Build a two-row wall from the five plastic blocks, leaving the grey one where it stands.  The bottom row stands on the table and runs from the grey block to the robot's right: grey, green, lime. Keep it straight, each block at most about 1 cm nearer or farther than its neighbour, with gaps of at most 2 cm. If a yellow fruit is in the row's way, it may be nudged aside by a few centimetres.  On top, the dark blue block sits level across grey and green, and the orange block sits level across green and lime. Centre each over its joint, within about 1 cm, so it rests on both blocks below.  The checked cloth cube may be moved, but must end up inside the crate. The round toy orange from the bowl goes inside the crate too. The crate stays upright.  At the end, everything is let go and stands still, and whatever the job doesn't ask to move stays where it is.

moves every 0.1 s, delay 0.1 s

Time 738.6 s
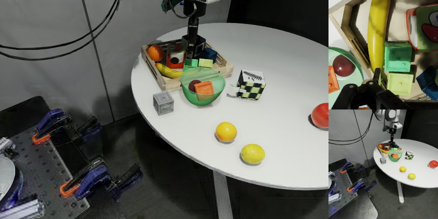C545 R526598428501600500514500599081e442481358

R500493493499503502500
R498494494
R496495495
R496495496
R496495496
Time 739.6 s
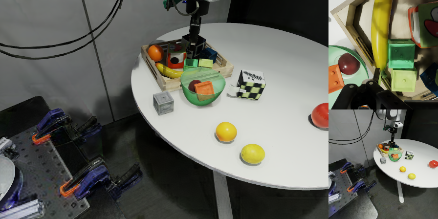C545 R527597427499600500517501599081e443481357

R498501499
R498501498
R499501498
R499501498
hold
hold
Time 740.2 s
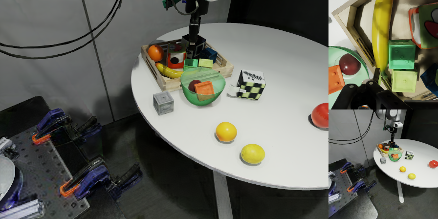C545 R526596426499600499517501599081e443480357

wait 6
R505507505
R508513510501499499500
R508525509
R508536509
R508533509
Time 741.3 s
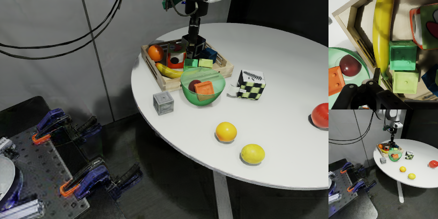C545 R526598426499600499517501599081e443481358

R508534509
R509531510
R509528510
R509526510
R509523510
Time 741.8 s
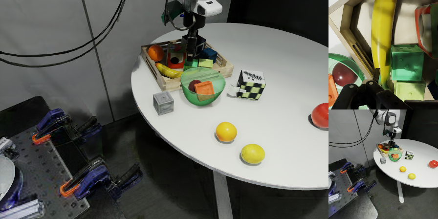C545 R526608426500600498517502599081e444486360

R508520510
R508518510
R508515509
R507514508
R506515507
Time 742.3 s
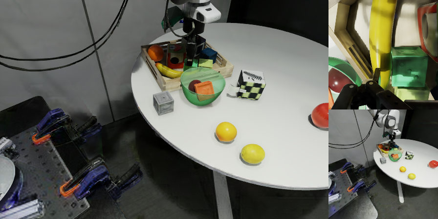C545 R526612426500600498517502599081e444489361

R505516506
R505514507
R505512507
R505510507
R505508507
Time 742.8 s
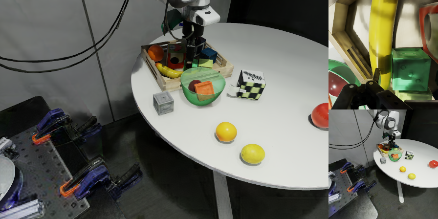C545 R525614426500600498517502599081e445490361

R506508507
R506507506
R505505505
R504503503
R501501503
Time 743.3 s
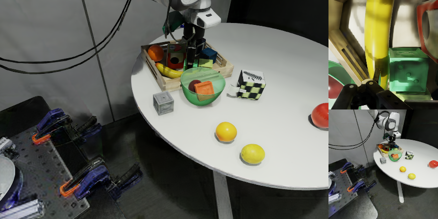C545 R526616427500600500517500599081e446491361

R500500502
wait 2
R499499498
R499499498
R499499498
R499499498
R499499498
R499499498
R499499498
R499499498
R499499498
R499499498
R499499498
R499499498
R499499498
R499499498499500500460
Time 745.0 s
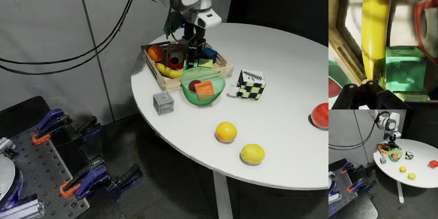C545 R527617428500600500516500599081e447493361

R499499498499500500460
R499498498499500500460
R498498499500500500460
R499498499500500500460
R500498499500500500460
